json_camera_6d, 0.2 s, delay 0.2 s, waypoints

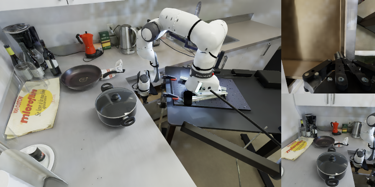R 35 89 1319, 3 60 80, 38 74 -56, 0. Camera 1136, 0 -73 -68
{"arm": {"position": [0.035, 0.089, 1.319], "rotation": [0.925, -0.319, 0.205, 0.378, 0.737, -0.561], "gripper": 0.000}}

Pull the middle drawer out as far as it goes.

{"arm": {"position": [0.045, 0.138, 1.263], "rotation": [0.921, -0.269, 0.282, 0.388, 0.575, -0.720], "gripper": 0.000}}
